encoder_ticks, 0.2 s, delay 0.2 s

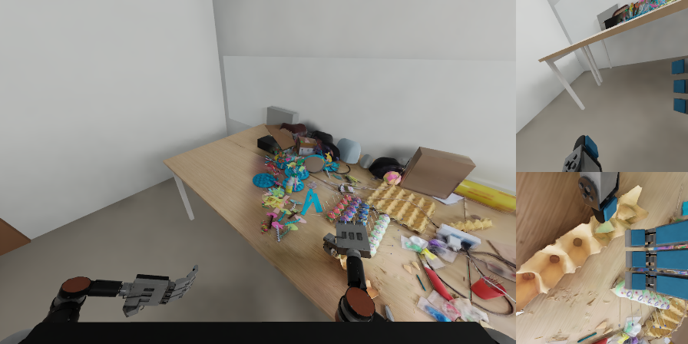R joints 103 -98 42 71 -81 -70 -106, 506 -352 54, -8 -23 -97, -60 79 -14, 28, tips -99 -66 136, -95 -105 132, -70 -123 129, -44 -138 126. L joints -80 -76 -121 74 -68 -101 8, 457 433 -93, 88 28 -37, 28 -96 -5, 144, tips -104 36 147, -157 205 127, -127 221 126, -94 234 127. Torso joints 505. Base. Camera 123 1 729, 81 0 -58, 0 -100 0
3223,933,2522,2854,1124,1255,843,28,-99,-66,136,-95,-105,132,-70,-123,129,-44,-138,126,1139,1183,668,2888,1275,904,2140,144,-104,36,147,-157,205,127,-127,221,126,-94,234,127,505,0,0,2048

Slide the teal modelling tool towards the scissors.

3224,928,2526,2876,1131,1253,812,30,-99,-66,136,-95,-105,132,-70,-123,129,-44,-138,125,1139,1183,668,2888,1275,904,2140,144,-104,36,147,-157,205,127,-127,221,126,-95,235,127,505,0,0,2048
